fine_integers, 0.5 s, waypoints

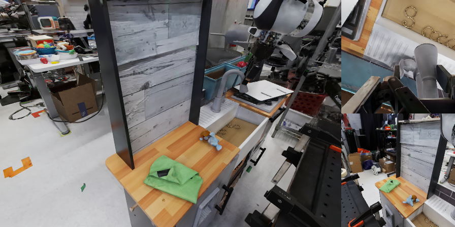R 640 -337 174, 22 2 -98, -46 88 -9, 55. Camera 366 390 449, 59 -58 -56, -68 -73 4
64039,-33709,17364,-7069,28339,-554,5545

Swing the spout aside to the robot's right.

69165,-36955,16808,-13242,26202,-1270,5538
